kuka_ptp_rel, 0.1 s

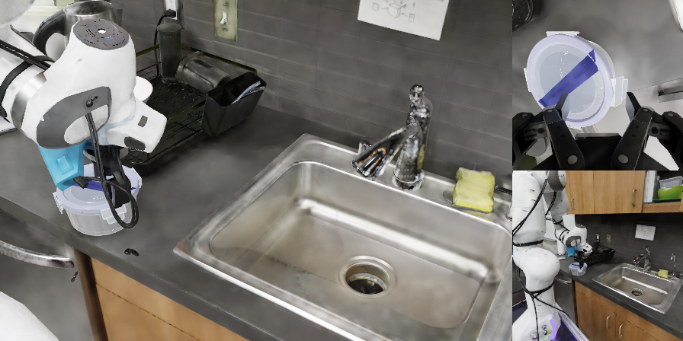R joints 5 2 31 -149 39 166 21, 409 285 229, 13 32 -94, -36 -86 -35, 70. Camera -92 -394 818, 67 48 -56, 59 -81 0

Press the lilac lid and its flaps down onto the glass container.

PTP_REL {A1 0.06, A2 1.25, A3 0.08, A4 0.09, A5 0.48, A6 1.06, A7 -0.68}
GRIP(70.1)
